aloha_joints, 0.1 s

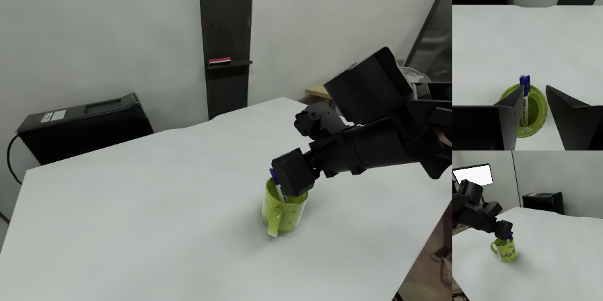R joints 18 106 59 1 14 13, 460 107 143, 73 -2 -69, -2 -100 1, 29. Camera 286 378 381, 69 -45 -56, -55 -83 -2
[0.317, 1.847, 1.036, 0.024, 0.247, 0.227, 0.34]

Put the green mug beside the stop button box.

[0.286, 1.841, 1.081, -0.183, 0.209, 0.267, 0.35]
